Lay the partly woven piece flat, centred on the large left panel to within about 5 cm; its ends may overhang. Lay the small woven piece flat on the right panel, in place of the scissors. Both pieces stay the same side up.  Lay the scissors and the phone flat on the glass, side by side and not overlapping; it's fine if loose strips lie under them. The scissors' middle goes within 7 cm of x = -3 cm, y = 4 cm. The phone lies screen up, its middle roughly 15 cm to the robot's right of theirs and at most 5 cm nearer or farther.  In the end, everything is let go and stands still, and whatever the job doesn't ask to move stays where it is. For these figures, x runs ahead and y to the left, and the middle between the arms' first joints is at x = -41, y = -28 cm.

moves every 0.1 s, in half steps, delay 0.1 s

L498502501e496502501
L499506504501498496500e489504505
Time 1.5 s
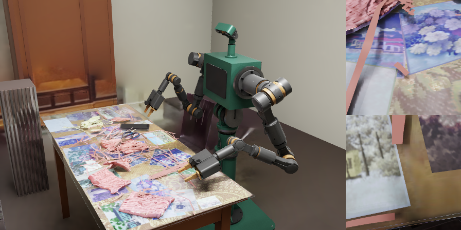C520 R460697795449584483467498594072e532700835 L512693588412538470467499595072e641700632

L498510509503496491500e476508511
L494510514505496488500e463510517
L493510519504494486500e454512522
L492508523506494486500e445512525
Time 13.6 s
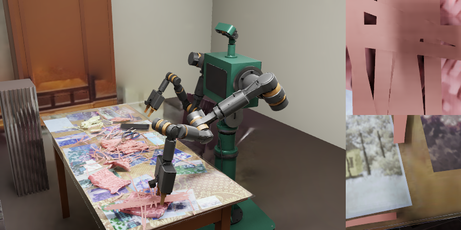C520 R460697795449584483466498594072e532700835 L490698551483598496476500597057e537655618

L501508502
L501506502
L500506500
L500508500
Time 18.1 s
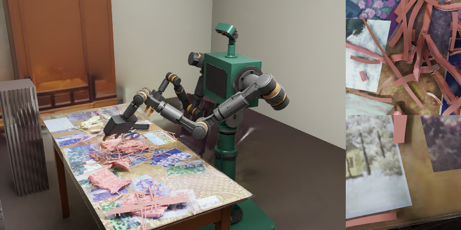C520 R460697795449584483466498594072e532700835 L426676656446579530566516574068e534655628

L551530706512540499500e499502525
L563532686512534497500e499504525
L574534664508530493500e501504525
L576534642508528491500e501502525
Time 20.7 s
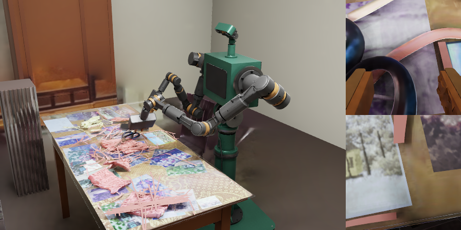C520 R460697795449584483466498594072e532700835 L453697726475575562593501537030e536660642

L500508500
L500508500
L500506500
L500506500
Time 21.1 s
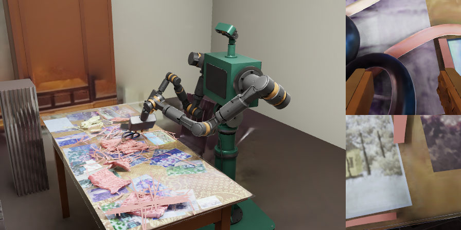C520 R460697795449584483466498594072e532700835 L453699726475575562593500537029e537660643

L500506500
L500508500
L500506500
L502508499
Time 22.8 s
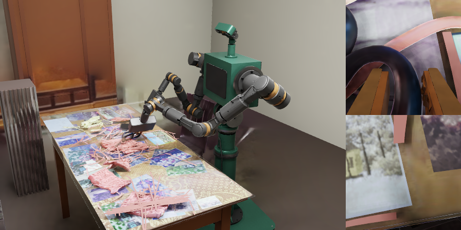C520 R460697795449584483466498594072e532700835 L453701726475575562593500537015e537661643

L500480500
L500476500
L500476500
L498486501
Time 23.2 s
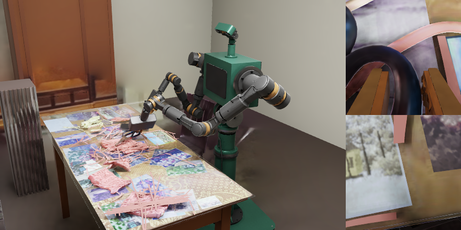C520 R460697795449584483466498594072e532700835 L453698726476575561593500537015e537660643

L498496501
hold
hold
L505498494502502499490e503504495
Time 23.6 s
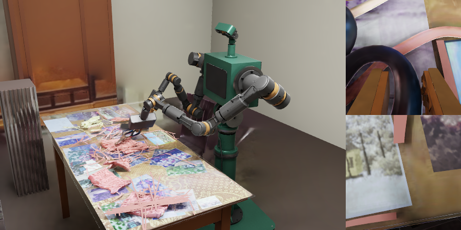C520 R460697795449584483466498594072e532700835 L453697726476575561593500537015e536660643

L512496478505502496490e507514481
L522492456506502492490e510524464
L535488433508504491490e516532449
L547480413510508493490e524540434
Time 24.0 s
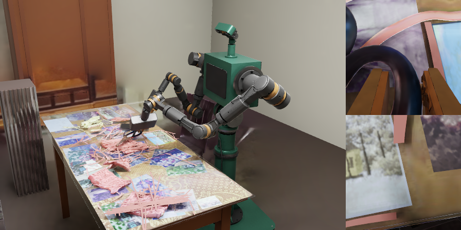C520 R460697795449584483466498594072e532700835 L457695719480573565594495535015e538663637

L559474395510510493490e532542424
L573468380509512495490e540542415
L583466373508514498490e545540412
L596464365505516503490e552536409
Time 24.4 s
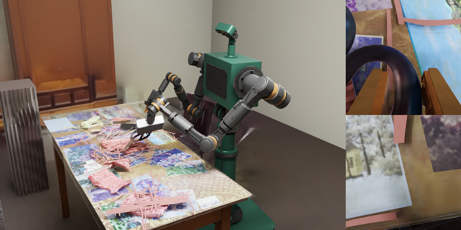C520 R460697795449584483466498594072e532700835 L472688697490569572596488525015e545672621

L604466367500518506490e555532413
L608470372494518508490e557524416
L609474382491518511490e554518423
L602482399491518511490e552512435
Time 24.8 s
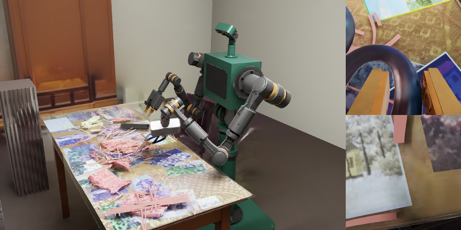C520 R460697795449584483466498594072e532700835 L495681669497570572599493511015e556677604

L586488418490516509490e543508448
L565492439490512507490e532504461
L537496464493506504490e520502477
L513500488e508500491
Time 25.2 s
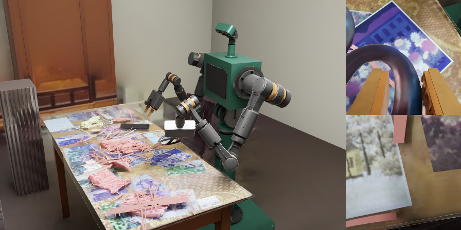C520 R460697795449584483466498594072e532700835 L511678654500575567600499501015e564679593

hold
hold
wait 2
L508512485500502500490e514506492
L532540447500508500490e549516475
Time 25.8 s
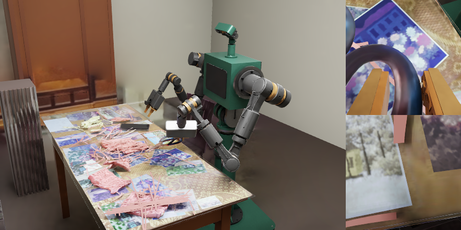C520 R460697795449584483466498594072e532700835 L513679652500575566600500500015e567680591

L564570406501512498490e589526457
L590584382501514498490e618526446
L600578381499514498490e620516448
L590560402499512498490e602506457
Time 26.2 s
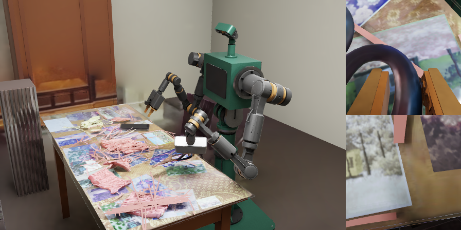C520 R460697795449584483466498594072e532700835 L527692632507574567599500490015e584684584

L563536438500508500490e567500474
L523512479e524500491
L505502494
hold
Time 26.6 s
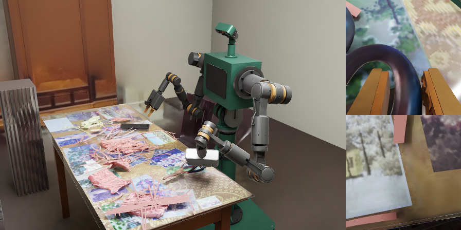C520 R460697795449584483466498594072e532700835 L538699621511574566599500485015e597685578

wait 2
L500506500
L500510500
L501510502
L501508502
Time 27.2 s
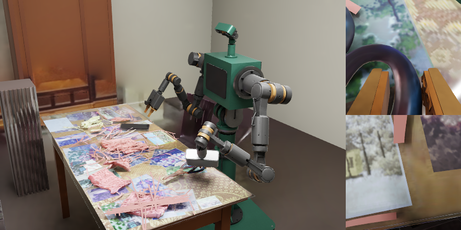C520 R460697795449584483466498594072e532700835 L538700621510574566599500485015e597685578

L500508500
L500508500
L500506500
L500504500
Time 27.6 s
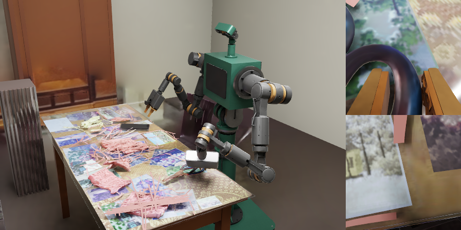C520 R460697795449584483466498594072e532700835 L538701621510574566599500485015e598685579

L500506500
L500508500
L500506500
L500506500
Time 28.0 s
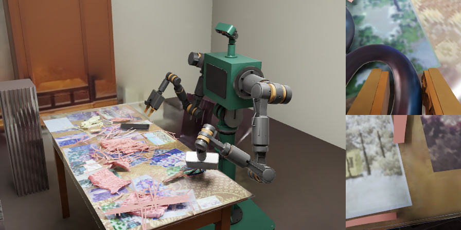C520 R460697795449584483466498594072e532700835 L538703621510574566599500485015e598685579

L500508500
L502508499
L502506501
L501504502
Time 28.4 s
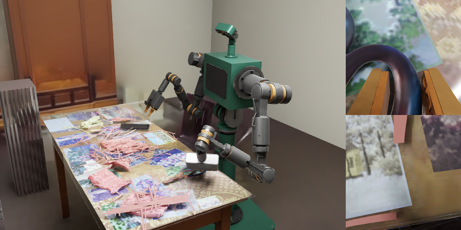C520 R460697795449584483466498594072e532700835 L538704621510574566599500485015e599686580

hold
hold
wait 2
L500500500500500500514
L500500500500500500513
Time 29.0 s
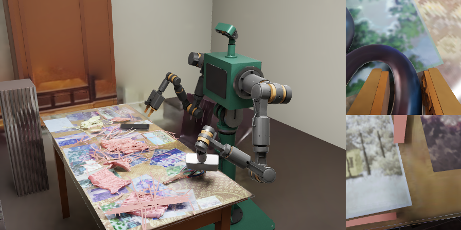C520 R460697795449584483466498594072e532700835 L538705621510574566599500485017e599686580

L500500500500500500508
hold
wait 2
L499490498
L500478500
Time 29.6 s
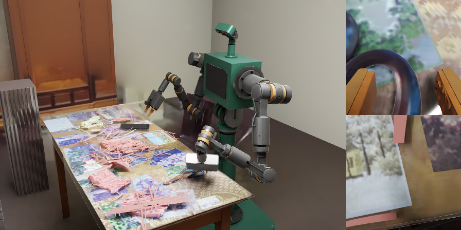C520 R460697795449584483466498594072e532700835 L538704621510574566599500485027e599686580

L500474500
L498474499
L498486499
hold
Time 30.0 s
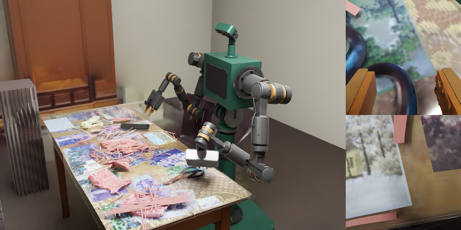C520 R460697795449584483466498594072e532700835 L538700621510574567599500485027e597685579

hold
hold
L490484482e486486487
L471444444505500496500e458458464
L458410421512500497500e441436449
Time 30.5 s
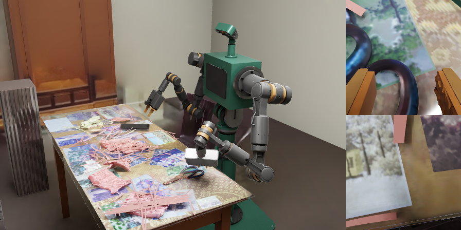C520 R460697795449584483466498594072e532700835 L536696618511573567599499484027e595682577

L461416432511500501500e454442457
L483462472e482474482
L496492493
hold
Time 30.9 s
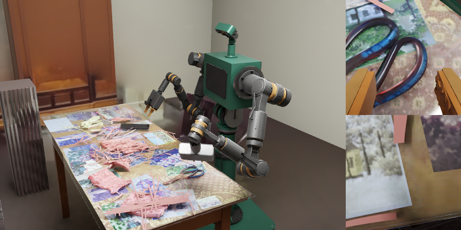C520 R460697795449584483466498594072e531700835 L531684608511569571599500484027e587673570

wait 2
R495500491e493498498
R484500467498502499500e470496490
R469500438495504497500e444490481
R457496419494506495500e422482475
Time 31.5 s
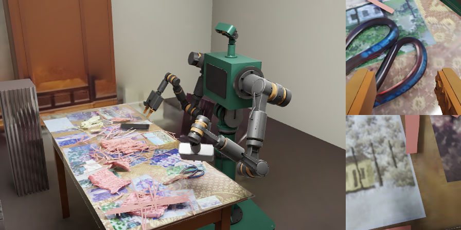C520 R457697790449585483468500595072e527699833 L531684608511569571599500484027e587673570

R450494408494510495500e404472470
R442490404498514499500e394462467
R438488412502518499500e391450463
R434486426504522501500e393442463
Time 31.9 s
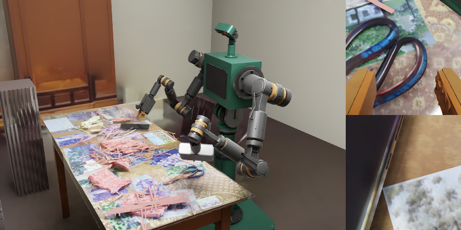C520 R447696770451586485477504597072e507692827 L531684608511569571599500484027e587673570

R434482445505526503500e402436466
R436480459504528507500e416436471
R442478473504526507500e432442476
R456482486504520505500e451454483
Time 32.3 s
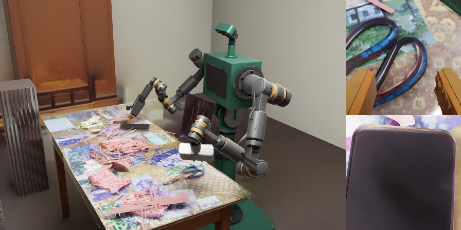C520 R433693759447585498497501600072e488680821 L531684608511569571599500484027e587673570

R473486493502512506500e472472491
R489494499e489490497
hold
hold
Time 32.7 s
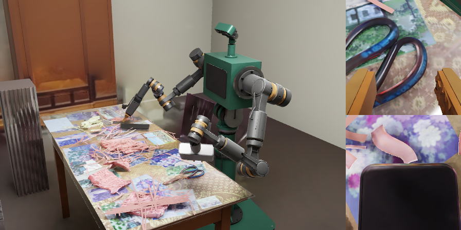C520 R428691758444583503505500600072e482674818 L531684608511569571599500484027e587673570

hold
hold
R490506501500498500460
R480514502500498500460
R484512503502498499470
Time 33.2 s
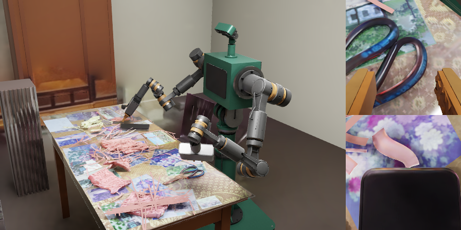C520 R427692757444583502504500600057e482674819 L531684608511569571599500484027e587673570

R484510503502498499481
R480514504500498500492
R485512505
R485512505
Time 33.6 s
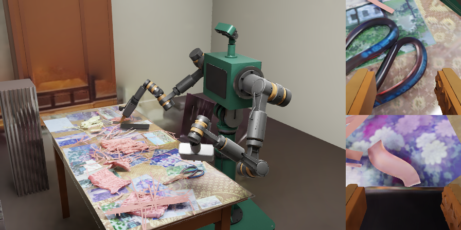C520 R423694758444583502502499600034e482674821 L531684608511569571599500484027e587673570

R480514502500498500500
R486510502
R488514503
R486522502
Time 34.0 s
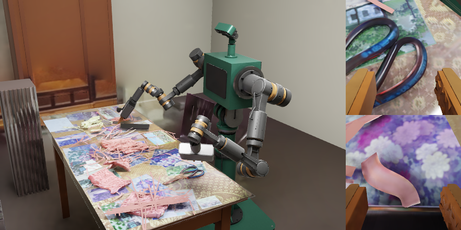C520 R420697758444583501501499600033e482674822 L531684608511569571599500484027e587673570

R492514502
R499516502
R500524500
R502520501
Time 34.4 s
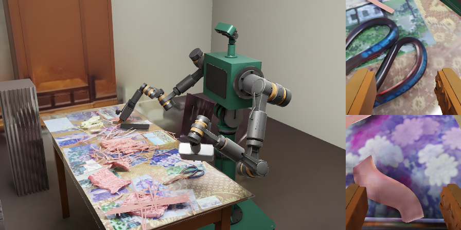C520 R418701758444583501501499600033e483675823 L531684608511569571599500484027e587673570

R501512502
R500508500
R514504498500494492500
R526502496500492485500
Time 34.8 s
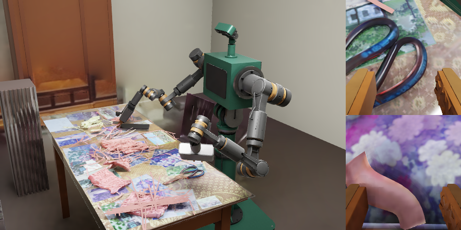C520 R418703759445583501501500600033e484675824 L531684608511569571599500484027e587673570

R520502496501494489500
R522500496500492487500
R528500496501490483500
R519500494500494487500
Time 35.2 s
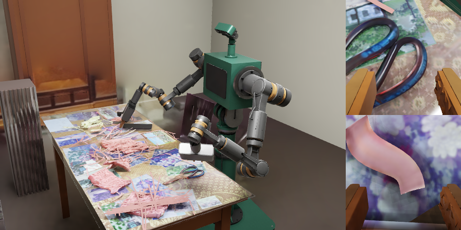C520 R423703758453588499496500600033e483675824 L531684608511569571599500484027e587673570

R522500496500494485500
R528502496501492483500
R520502496502494487500
R520500498501494496500
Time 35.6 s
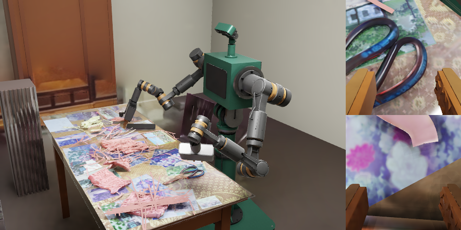C520 R428703758463593497491500600033e482674822 L531684608511569571599500484027e587673570

R527500498499492498500
R521502500499494498500
R519500501500496500500
R525500501500494500500
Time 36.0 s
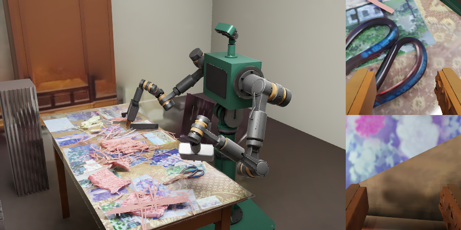C520 R433704757466594495487500599033e483675822 L531684608511569571599500484027e587673570

R521500500
R521502502502496499500
R526502503
R519500501500496500500
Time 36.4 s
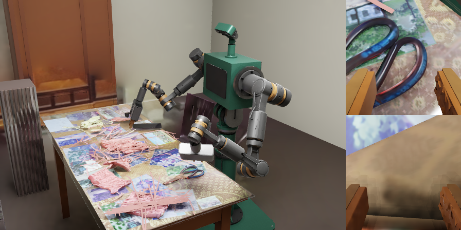C520 R438703757466594495484500599033e484676824 L531684608511569571599500484027e587673570

R521500502
R526500505500496500500
R520500503
R520502503499496498500
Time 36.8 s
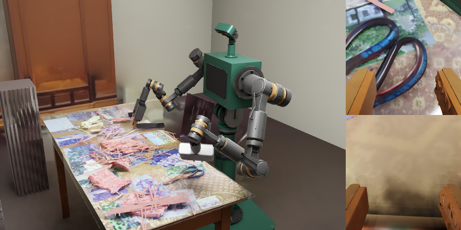C520 R442703758466594494482500598033e486678825 L531684608511569571599500484027e587673570

R524502503
R521500502500496500500
R506490500
R496478499
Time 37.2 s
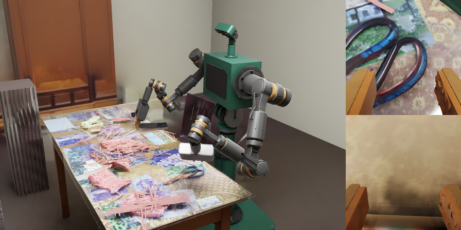C520 R446703758467594493479500598033e487679825 L531684608511569571599500484027e587673570

R493480498
R495478497
R499474498
R499478498
